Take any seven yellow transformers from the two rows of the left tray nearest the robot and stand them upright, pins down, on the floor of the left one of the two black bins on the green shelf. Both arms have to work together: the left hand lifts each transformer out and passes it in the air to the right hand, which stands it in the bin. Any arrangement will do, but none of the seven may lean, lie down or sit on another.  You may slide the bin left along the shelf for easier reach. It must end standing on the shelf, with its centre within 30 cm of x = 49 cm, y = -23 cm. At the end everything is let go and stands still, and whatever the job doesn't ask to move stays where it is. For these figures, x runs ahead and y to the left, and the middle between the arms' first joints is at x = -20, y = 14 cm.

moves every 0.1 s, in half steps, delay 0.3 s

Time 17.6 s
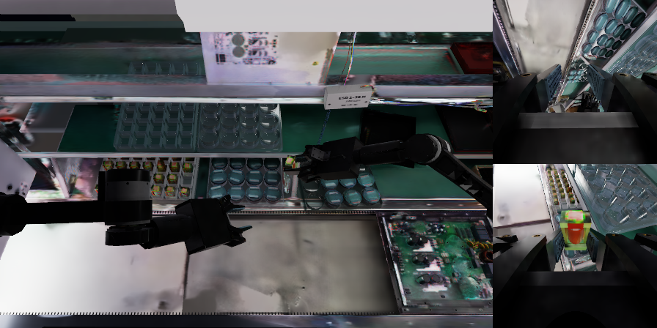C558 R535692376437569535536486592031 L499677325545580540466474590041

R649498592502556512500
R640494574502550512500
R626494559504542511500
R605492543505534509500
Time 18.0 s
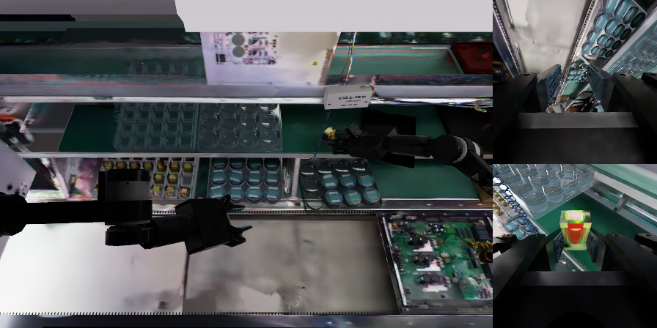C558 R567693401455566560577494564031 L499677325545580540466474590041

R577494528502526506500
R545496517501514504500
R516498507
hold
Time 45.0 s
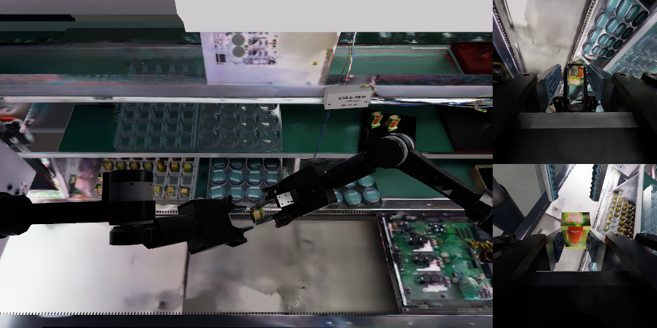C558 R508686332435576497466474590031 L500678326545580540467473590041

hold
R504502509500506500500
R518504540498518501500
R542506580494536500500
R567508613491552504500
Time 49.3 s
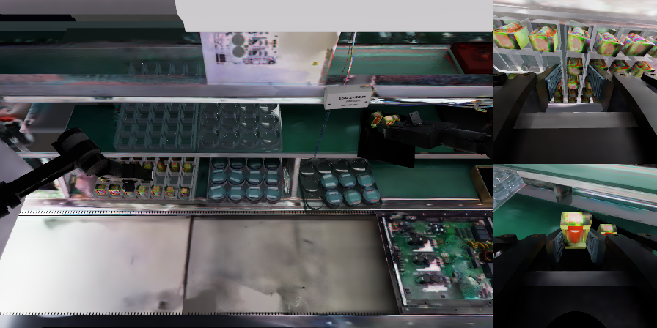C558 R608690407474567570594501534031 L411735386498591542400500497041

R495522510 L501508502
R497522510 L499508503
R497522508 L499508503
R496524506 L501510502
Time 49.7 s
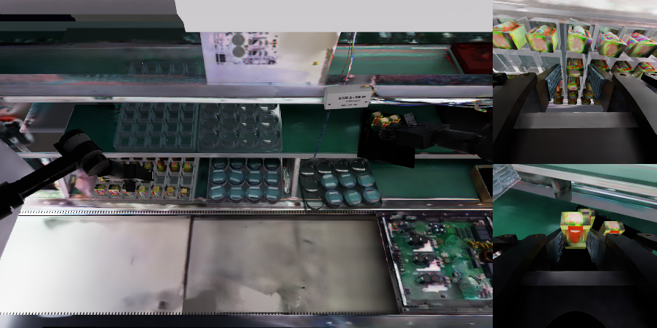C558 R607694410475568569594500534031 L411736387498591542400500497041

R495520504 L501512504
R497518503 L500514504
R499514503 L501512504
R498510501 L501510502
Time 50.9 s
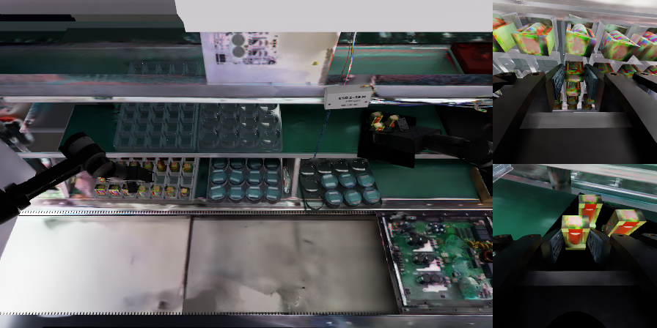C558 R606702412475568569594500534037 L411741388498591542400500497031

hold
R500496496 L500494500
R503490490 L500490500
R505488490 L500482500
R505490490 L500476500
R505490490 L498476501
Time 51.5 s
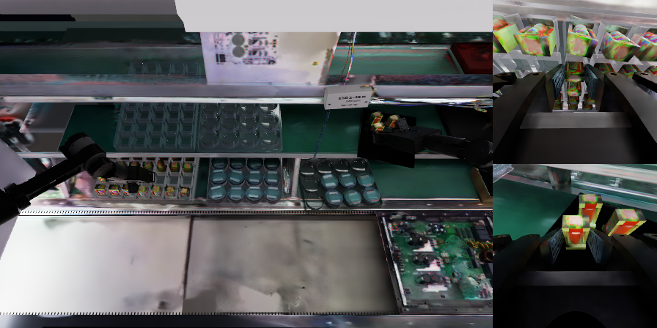C558 R606702411475568569594501534038 L411741388498591542400500497031

R505490490 L498476501
R504492494 L500486500
R504494494 L500488500
R503492492 L500484500
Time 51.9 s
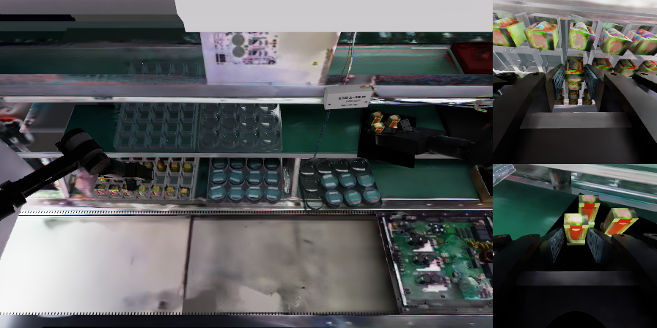C558 R607700409475568569594501534038 L411736388499591542400500497031

R502492493 L499484503
R503490490 L499482498
R506486487 L500476496
R508484486 L500476494
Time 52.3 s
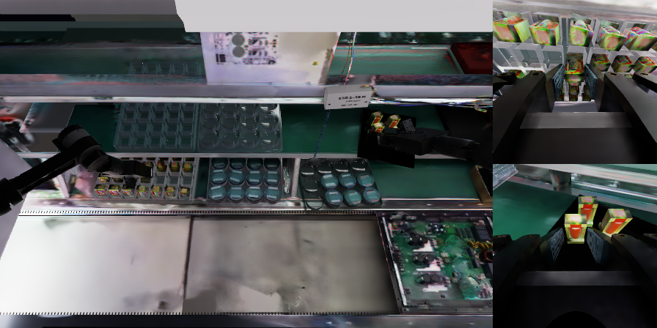C558 R607698407475568569594501534038 L411733388499591542400500497031

R507484484 L499478492
R507484484 L498480488
R508484486 L498480484
R505490492 L498490490
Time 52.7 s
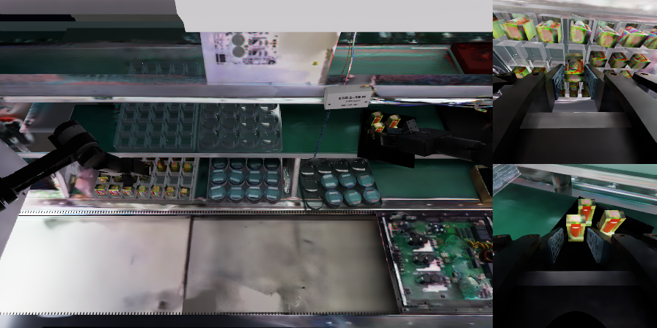C558 R608695405475568569594501534038 L411728387499591542400500497031

R501496497
hold
hold
hold
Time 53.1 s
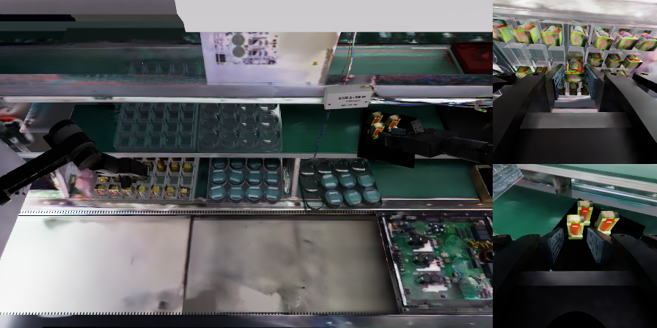C558 R609693402475568569594501534038 L411725385499591542400500497031

R486502497499496498500
R449500490499484496500
R400496479498468494500
R354494462499454492500
R323490442500444489500
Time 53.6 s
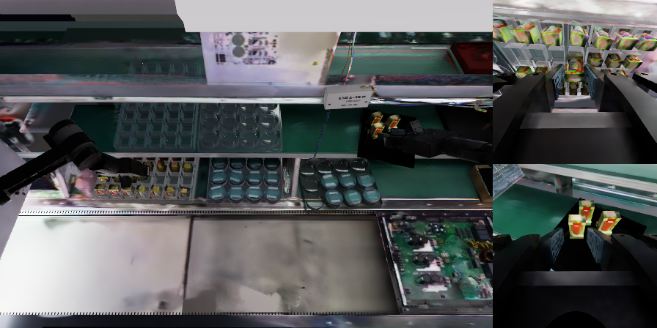C558 R607693402473568568593499537038 L411725385499591542400500497031

R304486421502434489500
R300482399506426487500
R307478377506422489500
R322476361509420490500
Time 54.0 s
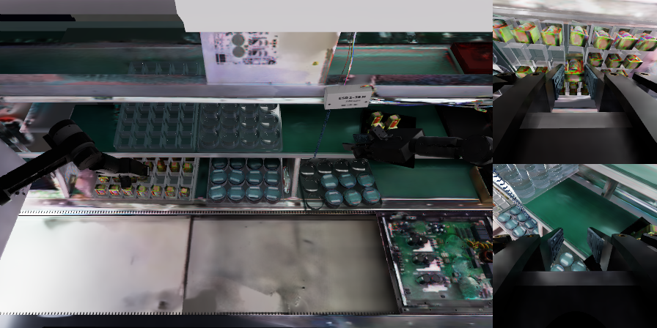C558 R574692391455571554572493569038 L411725385499591542400500497031

R342476353512422491500
R370476353512426491500
R398478364510434494500
R426482385509446496500
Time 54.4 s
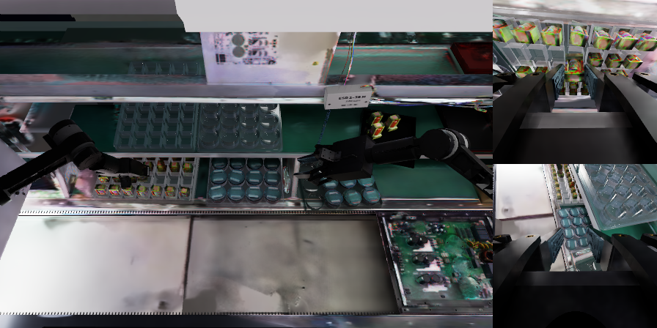C558 R533687364437574526519483597038 L411725385499591542400500497031

R452488414506460498500
R473494448504476499500
R491498482502492499500
hold
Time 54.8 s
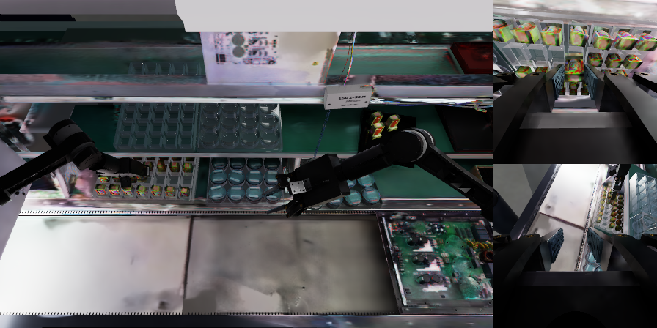C558 R513683336434575501473475593038 L411725385499591542400500497031

hold
hold
hold
L535484497502510499500
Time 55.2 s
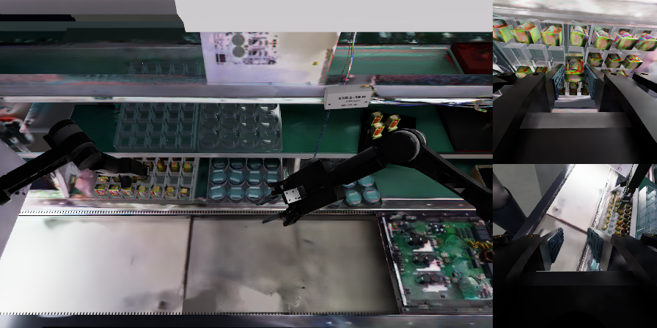C558 R511682332435576497467474591038 L411725385499591542400500497031

L625442486508536499500
L728394457515568499500
L790362407522590500500
L673416433513554501500
L661420401517560504500
L719392328528592511500
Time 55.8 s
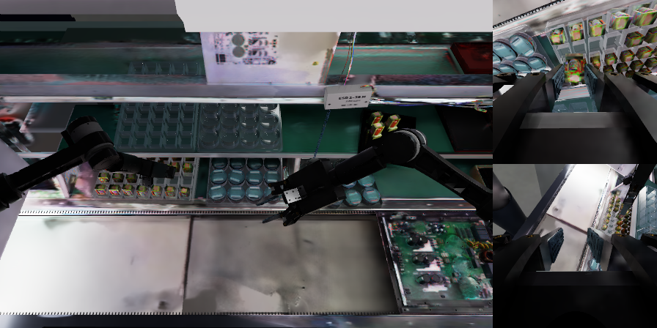C558 R511682332435576497467474591038 L445709378515587547406498533031

L706408290529594514500
L636444319525574514500
L570474383514546509500
L522492457506516504500
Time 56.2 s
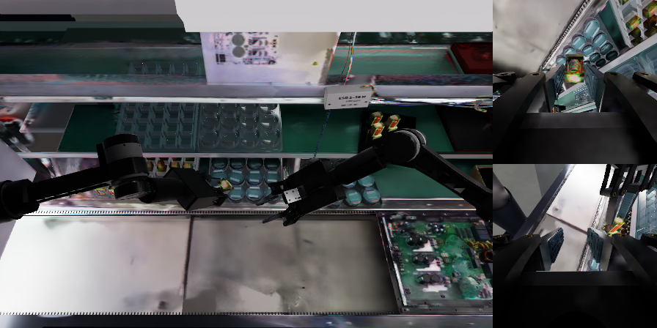C558 R511682332435576497467474591038 L484691354535582545434488574031

L504498494
hold
hold
hold
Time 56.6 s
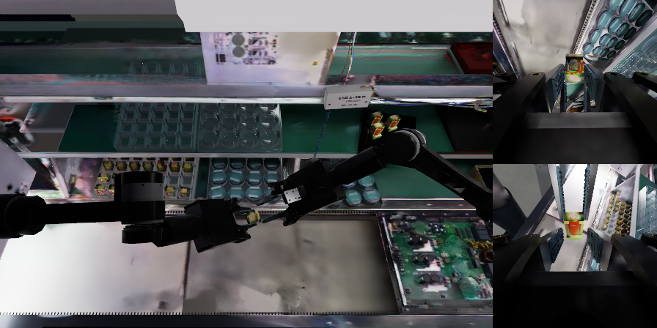C558 R511682332435576497467474591038 L502683328545579540466474590031

R493508498500500500509
R486516497502500499509
R483516496502500499507
R483518496
R484520498
R485518499
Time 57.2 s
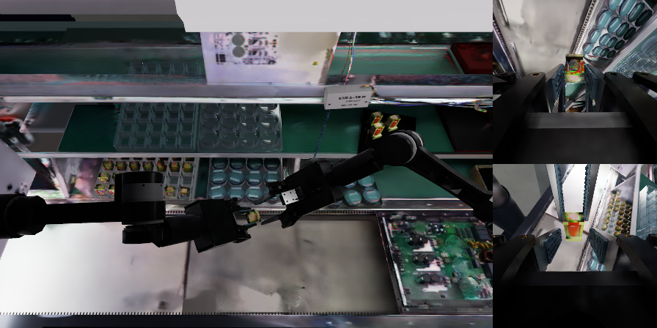C558 R509684332435576498467473590045 L502683328545579540466474590031

R491510499
R491510499
R489512500
R491510499
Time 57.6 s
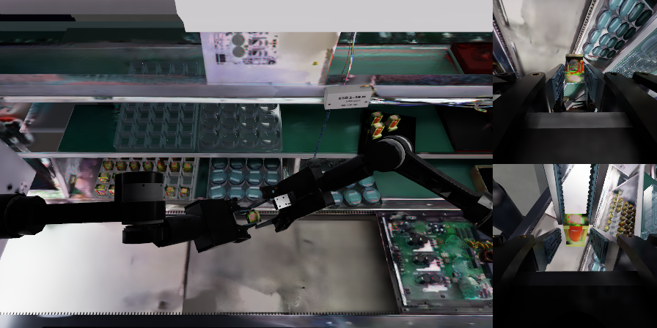C558 R506687331435576498466473590045 L502683328545579540466474590031

R496506500
R498502501500500500483
R500500500500500500483
R500500500500500500489
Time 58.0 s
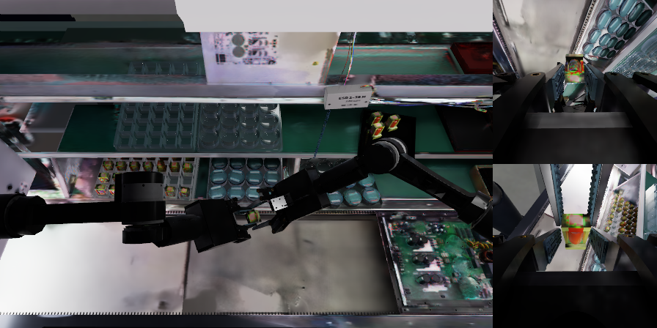C558 R504689331435576498466473590045 L502683328545579540466474590031

hold
hold
hold
L499500498500500500513
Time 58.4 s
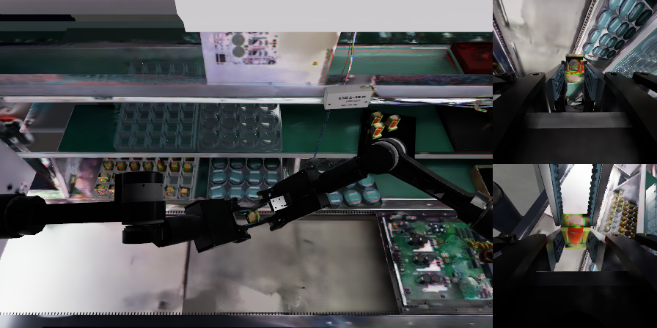C558 R504690331435576498466473590031 L502683328545579540466474590031

L499498498500500500513
R502498499 L497494497500502500510
R506494500 L493488494
R511486500 L490484491
R515480501 L487480490
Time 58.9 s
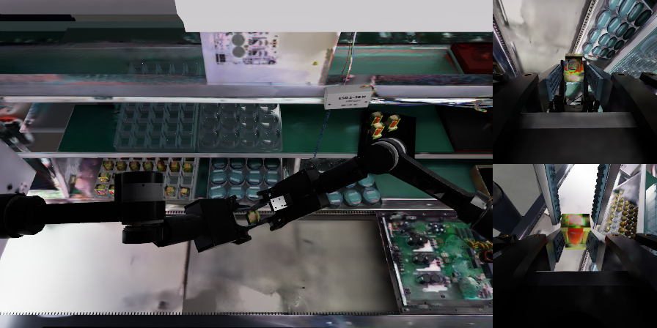C558 R504690331435576498466473590031 L502683328545579541466474590040

R518480502 L487478490
R518480502 L488480492
R509488501 L493490494
R503496501 L497496499
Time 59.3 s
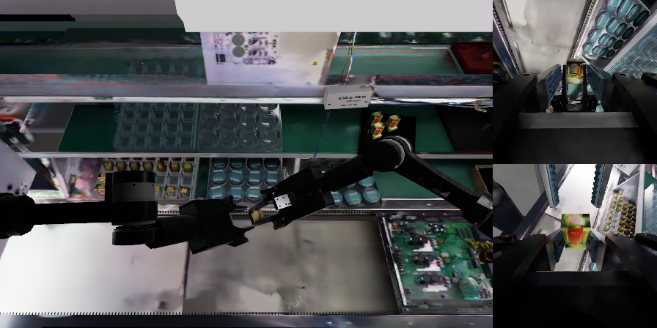C558 R506687331435576498466474590031 L500679326546579540466474590041

hold
hold
hold
R514500525498510501500
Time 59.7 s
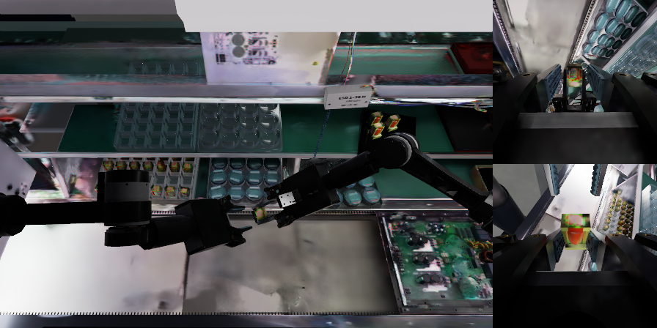C558 R508685332435576498466474590031 L499677325546579540466474590041

R552502591493538503500
R612506669486570508500
R686508720484596513500
R759508732485614517500
R668504628493566509500
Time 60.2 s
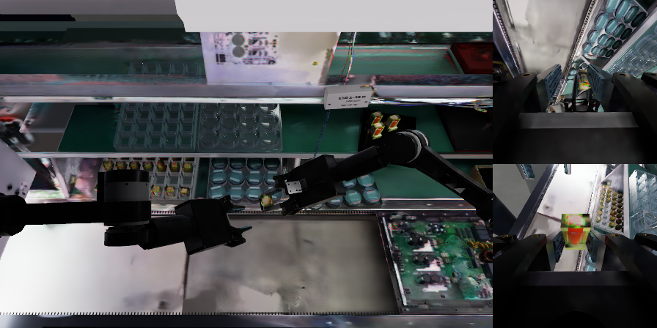C558 R516685345434575508486477596031 L499677325546579540466474590041

R696504607494566511500
R803502636490600519500
R712500581497562510500
R686498544501550508500
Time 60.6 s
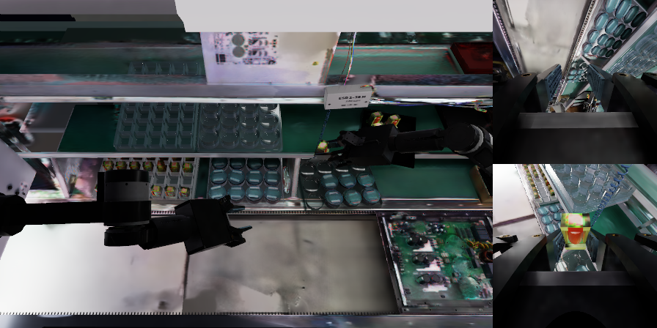C558 R559686384444571543551488585031 L499677325546579540466474590041

R729494542499566513500
R680494523501548508500
R562498506501516502500
R511500500
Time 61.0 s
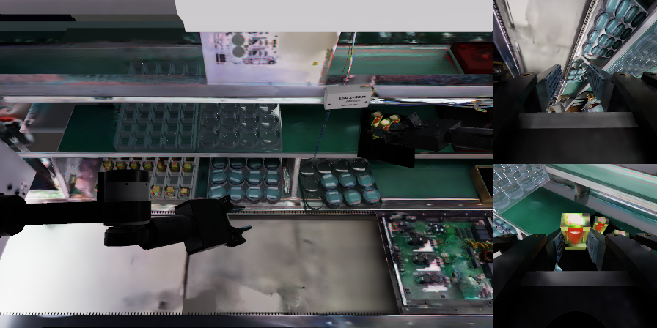C558 R610685402467567566589499546031 L499677325546579540466474590041

hold
hold
hold
hold
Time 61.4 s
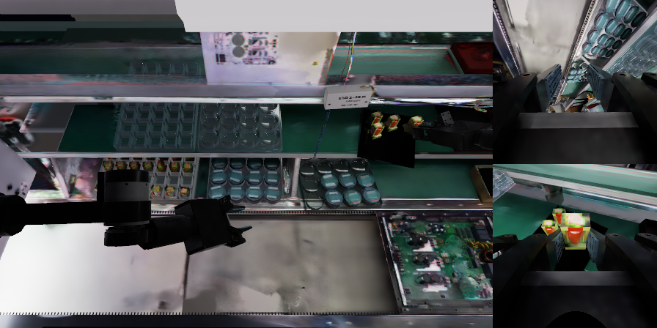C558 R626685404475567570594500533031 L499677325546579540466474590041

L491504527497490497500
L460516601487464488500
L402544686477434479500
L325594735471410479500
L237654730468398484500
L328604620483442494500
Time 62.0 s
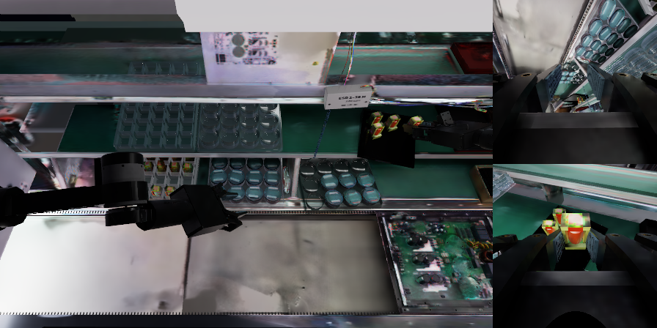C558 R626685404475567570594500533031 L492680341543579543448483583041

L300624582483442500500
L202682583477418502500
L297618542485452506500
L346588506489466504500
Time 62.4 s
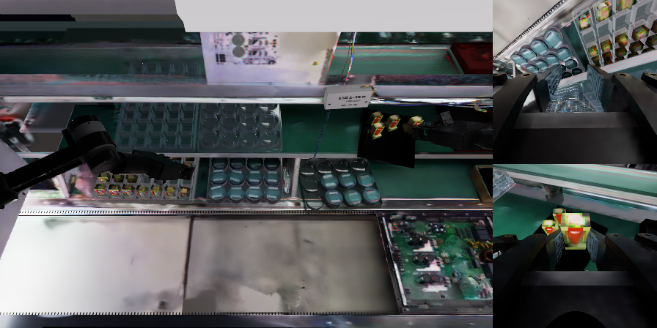C558 R626686404475567570594500533031 L449704379522585548408501540041

L352582499491464505500
L419542495495482504500
L491506499
hold
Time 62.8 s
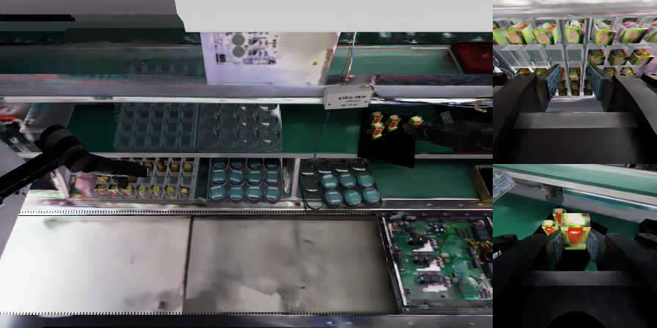C558 R626686404475567570594500533031 L405731386501590543400501501041

hold
hold
R500510504 L501504502
R497518508 L501506502
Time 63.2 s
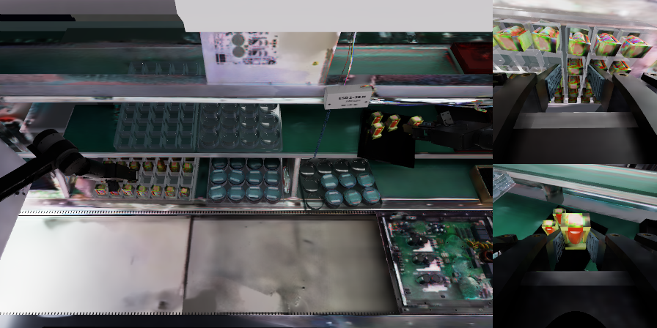C558 R626686404475567570594500533031 L399734386499591542400500497041

R495520508 L501506502
R497522510497498499500 L501508502
R497522510 L499508503
R495520510 L500506504
R495520508 L501506504
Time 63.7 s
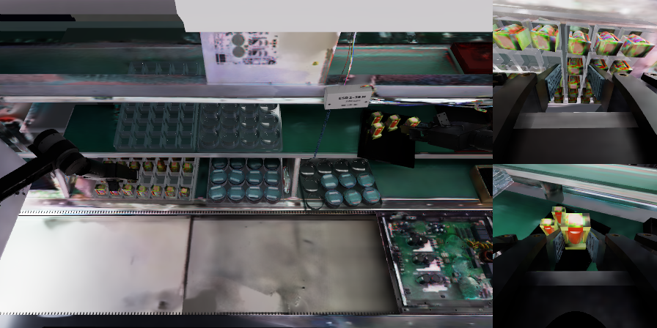C558 R625689405475567570594500534031 L399735386499591542400500496041

R497522508 L501508502
R495522508 L501508502
R495522508 L501508502
R497522508 L501508502
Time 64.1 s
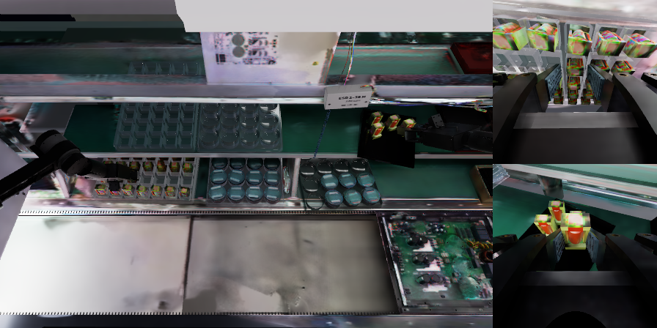C558 R624693407475568569594500534031 L399736387499591542400500496041

R498522507 L501506502
R498520505 L501510504
R498516505 L500514504
R499514503 L501514502
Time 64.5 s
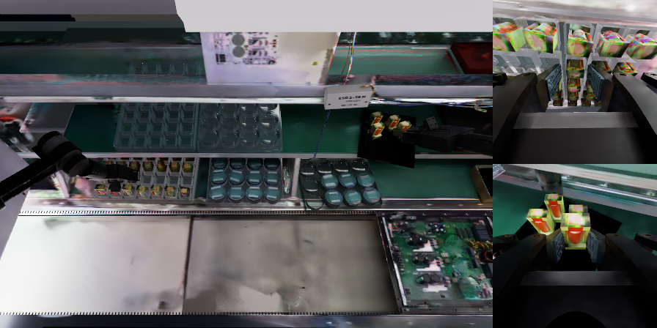C558 R624697409475568569594500534031 L399738387499591542400500496041

R498510501 L501510502
R500506500 L501506502
R501504502 L501504502
R501502502500500500510 L501502502500500500488
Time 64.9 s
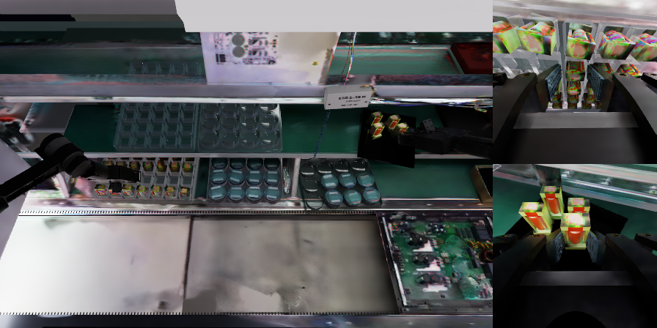C558 R623701410475568569594500534031 L399740388499591542400500496041

R500500500500500500510 L500500500500500500488
R500500500500500500508 L500500500500500500491
hold
hold
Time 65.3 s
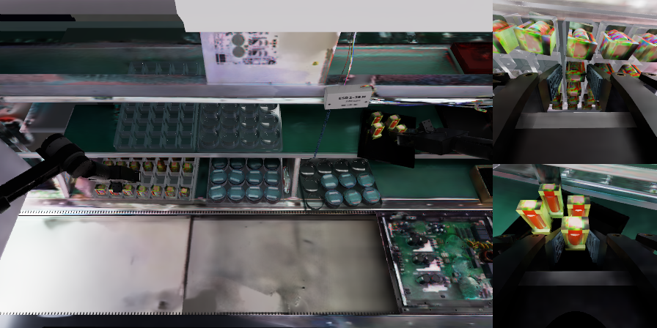C558 R623702410475568569594500534035 L399741389499591542400500496035

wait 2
R500496496 L500496500
R503492490 L500490500
R506488489 L500482500
R508484486 L500478500
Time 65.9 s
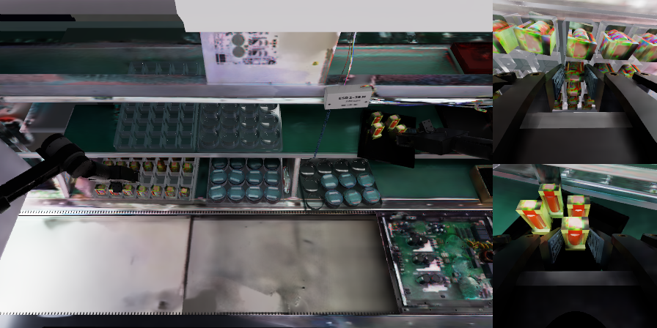C558 R623702410475568569594500534038 L399741389499591542400500496031

R507482484 L498476501
R507482484 L498474501
R506482487 L500474500
R508484486 L500474500
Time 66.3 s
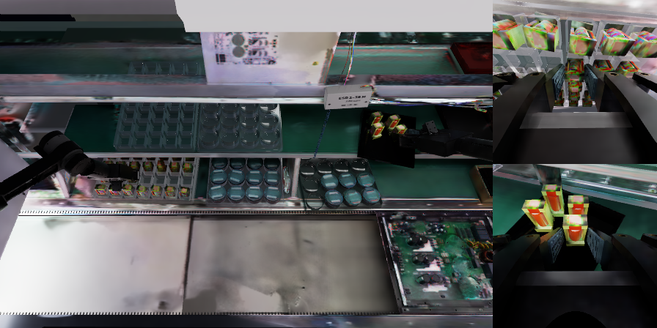C558 R624700407475568569594501534038 L399738388499591542400500497031

R507484484 L500476500
R507482484 L499476498
R508482486 L499476492
R506482487 L500476489
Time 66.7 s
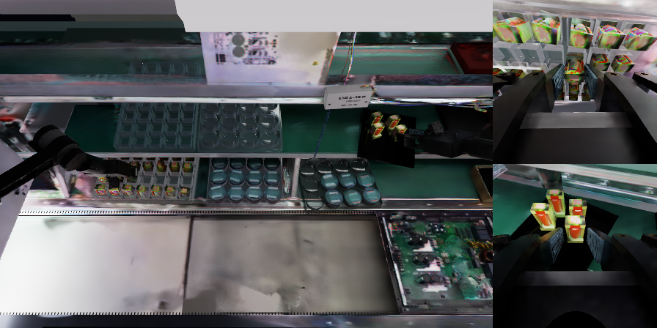C558 R625696404475568569594501534038 L399732388499591542400500497031

R505482485 L499480487
R507482484 L499482485
R505492492 L498490490
hold
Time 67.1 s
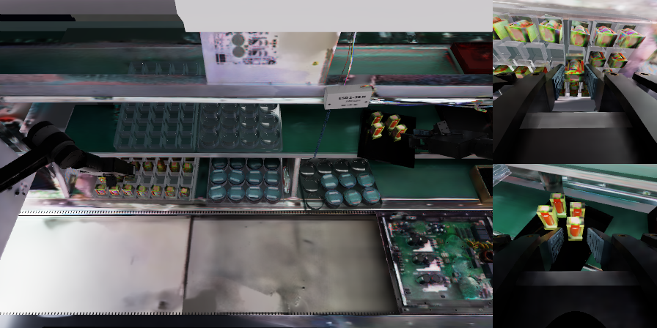C558 R626692401475568569594501534038 L399727386499591542400500497031

hold
hold
R463500497499492498500
R366498487500464494500
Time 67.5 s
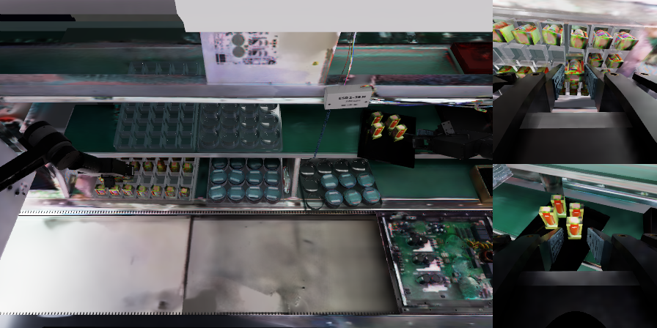C558 R628691399475568569594501534038 L399725385499591542400500497031

R254492462500430489500
R177484419503406486500
R302486442503442492500
R301482407505436492500
R222476329515396483500
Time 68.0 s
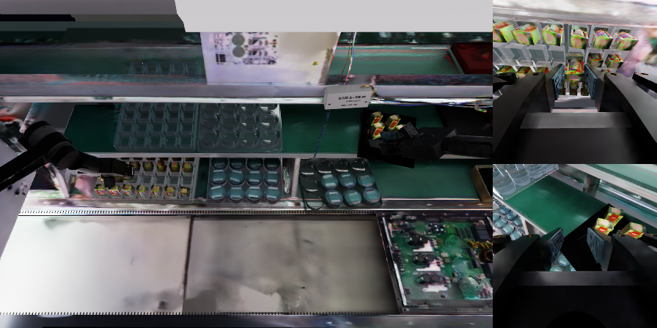C558 R590690392456570556575494566038 L399725385499591542400500497031

R320482379510432492500
R362484371510438492500
R333482312516410487500
R360484316513418490500
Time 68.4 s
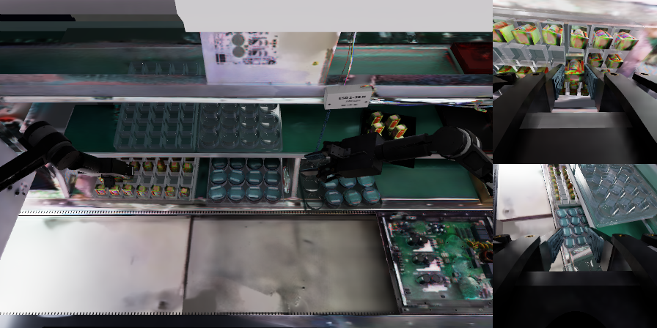C558 R540686367436572528524485596038 L399725385499591542400500497031

R431492389509452495500
R478498459504484499500
R495500493
hold
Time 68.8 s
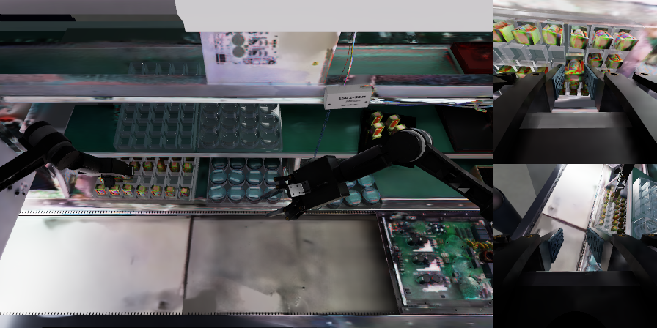C558 R512683334434575499470475592038 L399725385499591542400500497031

hold
hold
L539484500502510499500
L642442495508536499500
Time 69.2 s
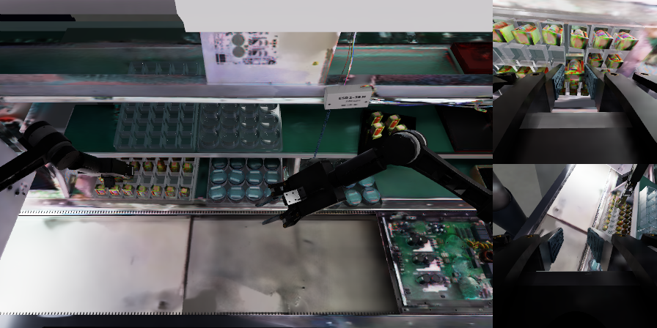C558 R510682331435576497467474591038 L399725385499591542400500497031

L758394469516568498500
L828360416522592500500
L694414436513554501500
L688418399517558504500
L751392322528592513500
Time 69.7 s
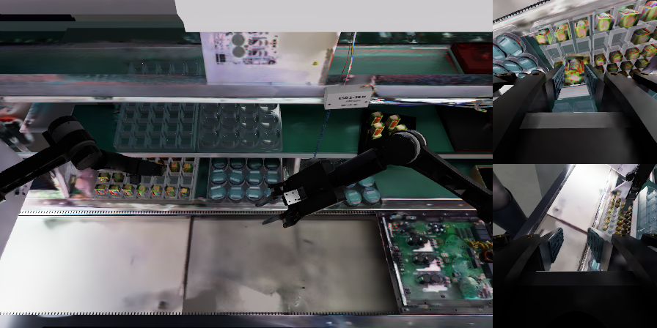C558 R510682331435576497467474591038 L438709380515587547406499533031

L659434372517560506500
L611458376516550509500
L618458341520562514500
L583476371514546509500
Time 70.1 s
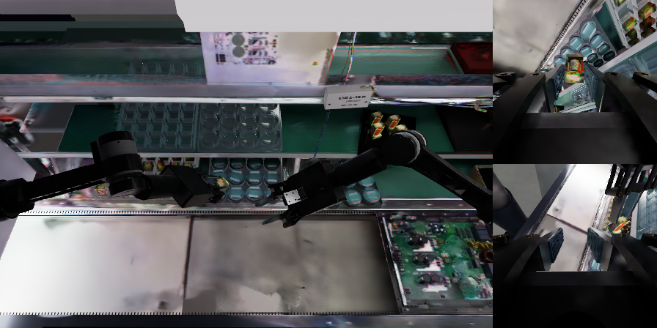C558 R510682331435576497467474591038 L484689353537581545436487575031

L525492454506516504500
L505500492
hold
hold
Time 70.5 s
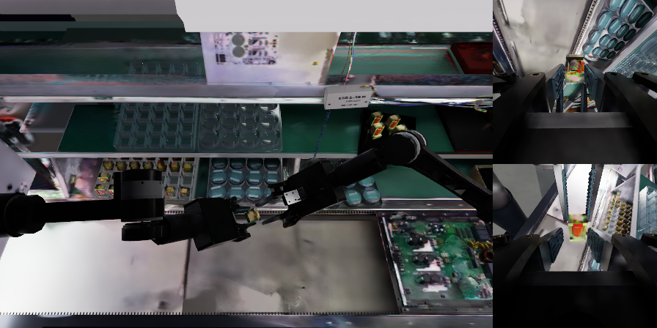C558 R510682331435576498467474591038 L502683328545580540465475590031

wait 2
R494508502502498499509
R488514502503498497509
R485516501501498497507
R485518499
